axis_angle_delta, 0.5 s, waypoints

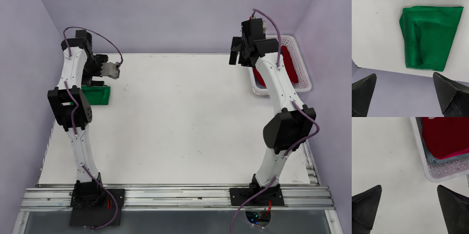R 470 -279 253, 65 -25 -72, -25 -96 11, 89. L 509 383 125, 24 -2 -97, -97 6 -24, 89. Camera -164 9 960, 48 0 -88, -1 -100 0

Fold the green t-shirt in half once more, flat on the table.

right rotation: 0.01 -0.93 -0.36 0.1
left position: -0.6 0.0 1.4; rotation: 0.35 -0.90 0.25 1.0; gripper: 8.9
